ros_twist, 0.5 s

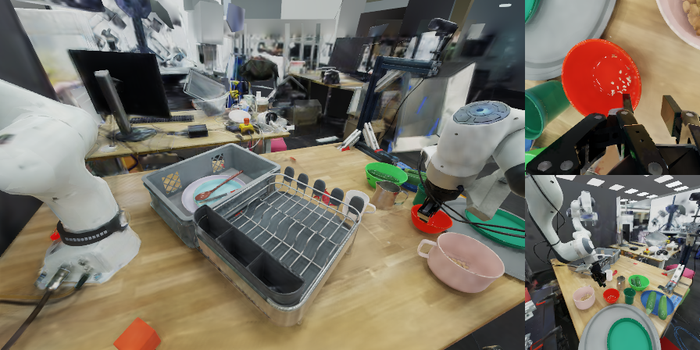R 482 -26 96, 12 -34 -93, -31 88 -36, 33. Camera 193 573 520, 80 -25 -55, -28 -96 2

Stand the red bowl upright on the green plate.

twist: {linear: {x: 0.000, y: 0.001, z: 0.001}, angular: {x: 0.00, y: 0.00, z: 0.00}}
gripper: {position: 0.034}
